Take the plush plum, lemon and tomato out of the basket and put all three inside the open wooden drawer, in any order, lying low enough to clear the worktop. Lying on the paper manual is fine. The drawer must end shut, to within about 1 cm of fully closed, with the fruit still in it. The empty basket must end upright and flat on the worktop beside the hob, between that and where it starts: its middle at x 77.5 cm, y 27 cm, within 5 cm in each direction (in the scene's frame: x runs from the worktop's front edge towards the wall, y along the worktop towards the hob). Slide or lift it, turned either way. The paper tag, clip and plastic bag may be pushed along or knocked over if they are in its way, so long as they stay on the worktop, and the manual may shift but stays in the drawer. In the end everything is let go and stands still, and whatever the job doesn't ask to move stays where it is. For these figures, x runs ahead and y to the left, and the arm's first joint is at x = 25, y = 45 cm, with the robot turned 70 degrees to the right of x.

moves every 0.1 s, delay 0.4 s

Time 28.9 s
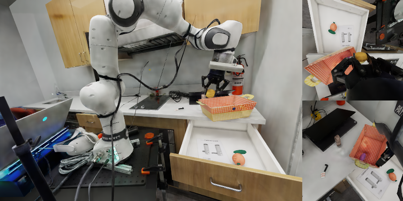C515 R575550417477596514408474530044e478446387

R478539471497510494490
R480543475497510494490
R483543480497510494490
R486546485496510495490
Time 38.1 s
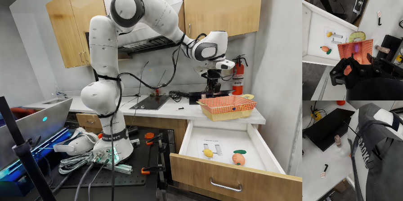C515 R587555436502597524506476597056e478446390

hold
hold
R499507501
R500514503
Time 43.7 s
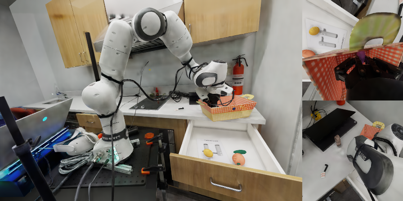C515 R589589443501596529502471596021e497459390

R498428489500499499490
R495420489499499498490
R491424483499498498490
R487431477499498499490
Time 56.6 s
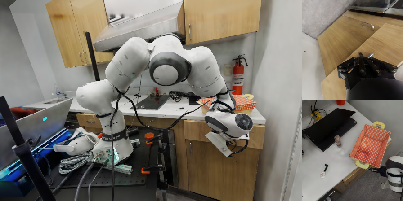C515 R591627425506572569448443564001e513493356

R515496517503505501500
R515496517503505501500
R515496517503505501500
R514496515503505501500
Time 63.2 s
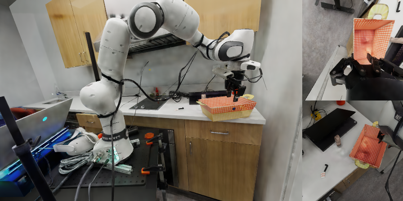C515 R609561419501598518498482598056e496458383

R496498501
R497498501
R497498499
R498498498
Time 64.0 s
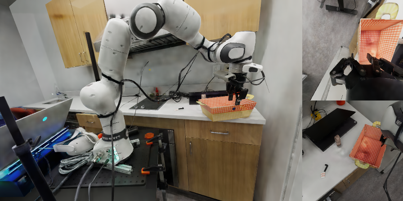C515 R608564415500599514498486599056e496458383

R498499500
hold
hold
hold
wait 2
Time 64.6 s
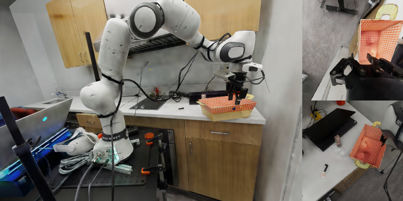C515 R608563415500599514498486599056e496458383

hold
R501505501
R501511501
R501517502
R503521504
R506522505
R507519505
R508517505
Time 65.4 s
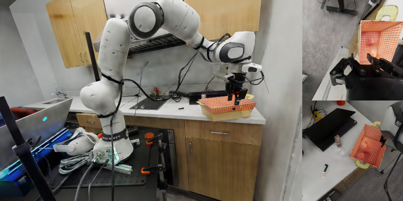C515 R606564415499599514498486599056e496458383

R509516504
R509515504
R509516505
R509513505
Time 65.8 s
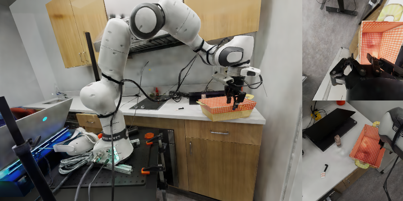C515 R605569415498599514498486599056e497459383

R509513504
R509512504
R509510504
R509509504
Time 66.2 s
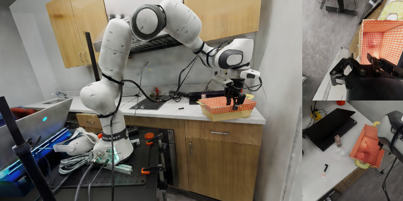C515 R605572415498599514498486599056e498459383

R508508503
R508507503
R507506503
R506504502
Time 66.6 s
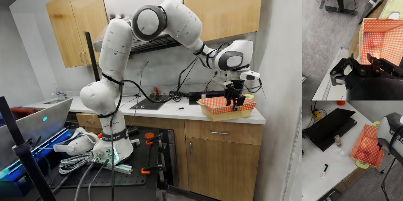C515 R605573416498599514498486599056e498460383

R504501501
R504499500
R503498500
R502498500
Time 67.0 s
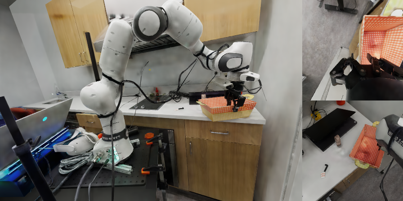C515 R606575416499599514498486599056e499461383

hold
hold
hold
hold
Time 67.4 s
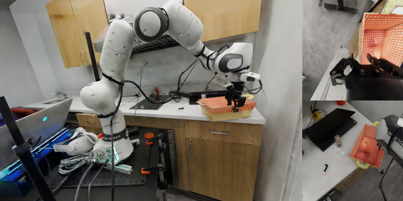C515 R607575416500599514498486599056e500461383

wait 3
R499500500500500501460
R499500500500500501460
R499500500500500500460
R500500500500500500460
R500500500500500500467
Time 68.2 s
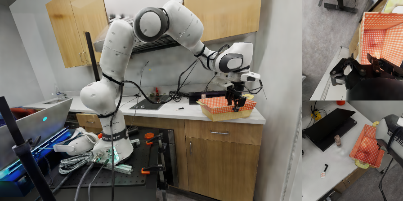C515 R608575416500599514498486599054e500461383

R500500500500500500477
R500500500500500500488
hold
hold
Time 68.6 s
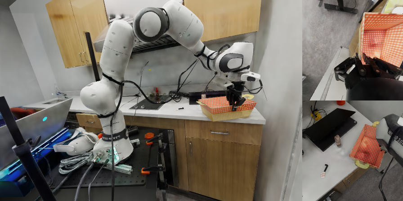C515 R608575416500599514498486599018e500461383

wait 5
R495501503500502500497
R491501506500504500497
R480501516500509500497
R469501525500513500497
R470500522500511499497
R463500525501512499497
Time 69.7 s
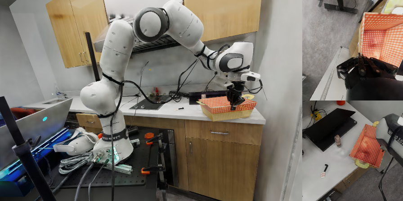C515 R608574417500599514499486599003e500461384

R457501526501513499497
R454501528501515499497
R449501529501515500497
R446501530501514500497
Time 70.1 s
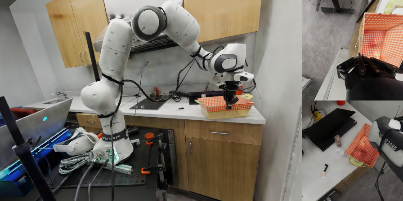C515 R604574422501599513509487599003e497459386

R446501527501512500497
R445501525501511499497
R443501524501511499497
R446501521500510500497
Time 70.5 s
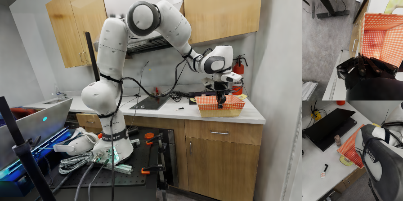C515 R595574430503599513523486596003e491454389

R445501521500509500497
R445501521501508500497
R444501520501505500497
R444501519
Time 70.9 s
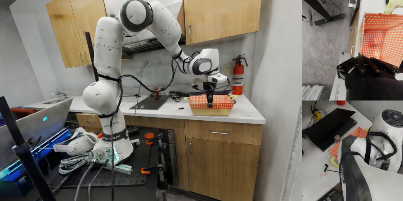C515 R583575439505599513534486593003e484450393

R444501518
R445501517
R445501517
R446501517
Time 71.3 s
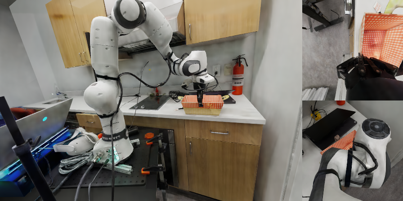C515 R571575446506599513540486591003e477446395

R447501517
R449501517
R460501510
R464501508
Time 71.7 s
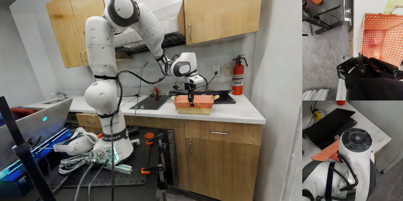C515 R559575453505599513540486590003e470443397

R468501507
R470501507
R474501505
R476501503
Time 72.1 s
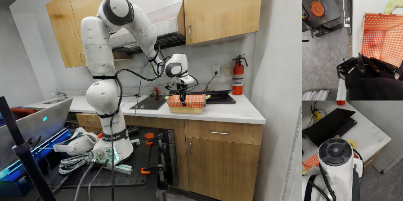C515 R548574460505599513540486590003e464442399

R478501502
R479501501
R480501501
R480501501
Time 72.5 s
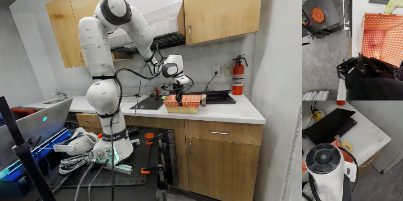C515 R542574463505599513541486590003e461441399

R481501501
R481501501
R484501499
R486501498
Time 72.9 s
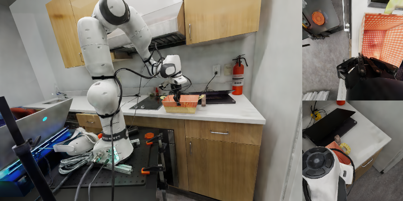C515 R539574465505599513541486590003e459441400

R488501496
R489501496
R489501495
R489501495
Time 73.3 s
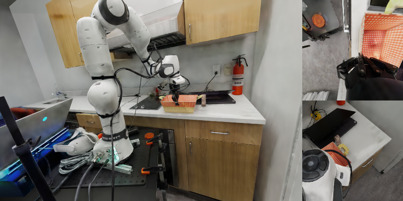C515 R537574466505599513541486590003e458440400

R491501495
R494501495
R498501496
R501501497
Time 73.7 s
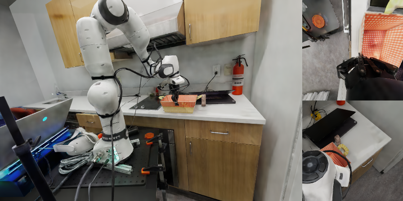C515 R536575467505599513541486590003e457440400

R502501498
R503501499
R503501499
R503501499
